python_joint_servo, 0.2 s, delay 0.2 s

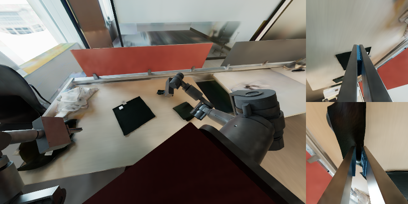R joints 135 -65 61 82 28 -89 -32, 484 -475 107, 45 -6 -89, -71 59 -39, 9. L joints -122 -98 111 -110 -18 115 -123, 454 211 198, 32 -36 -88, 94 3 33, 0. Torso joints 139. Base. Head -34 50. Camera 46 -43 694, 53 -36 -77, -56 -83 0
right.servo_j([2.362, -1.127, 1.063, 1.424, 0.484, -1.548, -0.560])
right.gripper.move(0.009)
left.servo_j([-2.126, -1.703, 1.936, -1.922, -0.321, 2.006, -2.144])
left.gripper.move(0.000)
torso.move(0.139)
base.move(0.000, 0.000, 0.000)
head.move(-0.593, 0.872)

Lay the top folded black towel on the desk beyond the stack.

right.servo_j([2.380, -1.167, 1.012, 1.376, 0.459, -1.572, -0.544])
right.gripper.move(0.000)
head.move(-0.592, 0.872)
